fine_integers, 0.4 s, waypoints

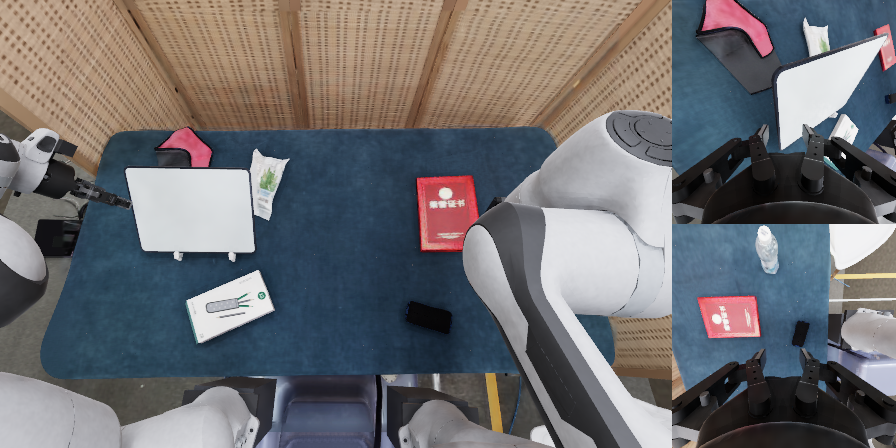R 332 -258 308, -1 -1 -100, -100 0 1, 50. L 462 523 158, 6 -47 -88, -36 -83 42, 50. Camera 155 -5 857, 37 2 -93, 5 -100 0
33172,-25849,30790,22078,-22117,-14,5002,46164,52268,15771,26236,-4651,2028,5001

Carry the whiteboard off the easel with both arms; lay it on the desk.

40707,-24820,27214,24174,-17000,2581,5000,46219,52350,15821,26240,-4661,2058,5000
